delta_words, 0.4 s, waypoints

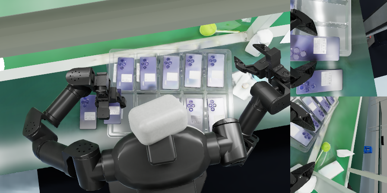R 413 1478 444, -45 58 68, 84 2 54, 92. L -150 1653 220, 8 96 -27, -100 8 0, 78. Camera 1700, 0 99 16, 100 0 0

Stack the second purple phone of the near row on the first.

L left 112 down 9 near 21 tipleft 4 close 14
